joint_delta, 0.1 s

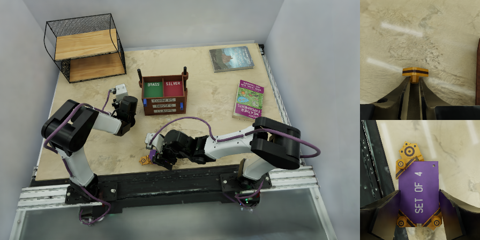R joints 69 84 31 14 -5 -5, 118 30 51, 20 74 -64, 97 -26 0, 60. L joints -30 108 38 32 -43 -24, 387 199 19, 84 29 -46, 31 -95 -5, 15. Camera -166 -35 902, 47 -3 -88, -8 -100 -1

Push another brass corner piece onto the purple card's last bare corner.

R500500500500500500459 L499496500487500500485
